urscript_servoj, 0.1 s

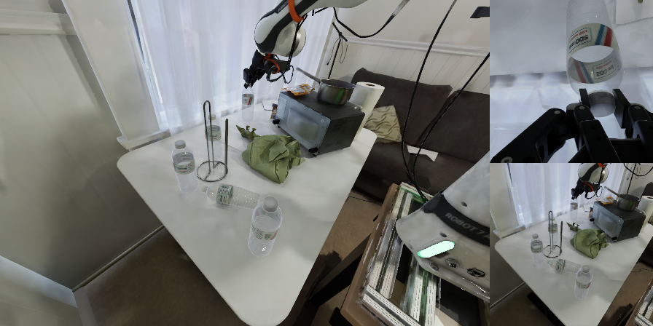R joints -10 36 0 -90 9 155 -16, 806 -130 234, 48 0 -88, 0 100 0, 29. Camera 199 505 457, 53 -57 -63, -70 -72 6
servoj([-0.1675, 0.6283, -0.0027, -1.5696, 0.1581, 2.7084, -0.2795])
rq_move(171)

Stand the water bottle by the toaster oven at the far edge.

servoj([-0.1685, 0.6299, -0.0018, -1.5790, 0.1588, 2.7193, -0.2822])
rq_move(255)
